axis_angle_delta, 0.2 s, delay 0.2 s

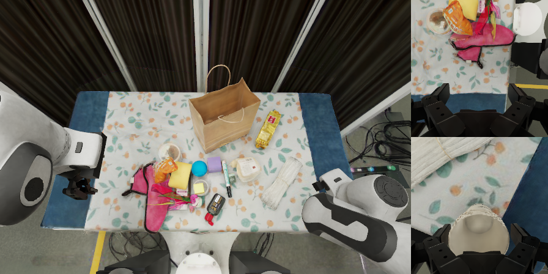R 277 -424 68, 0 0 -100, 43 -90 0, 85. L 326 254 311, -1 -2 -100, -100 -1 1, 85. Camera 194 -38 873, 39 2 -92, 2 -100 -1

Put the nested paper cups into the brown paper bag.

right position: -0.1 0.2 0.2; rotation: 0.85 0.52 -0.05 0.2; gripper: 6.7
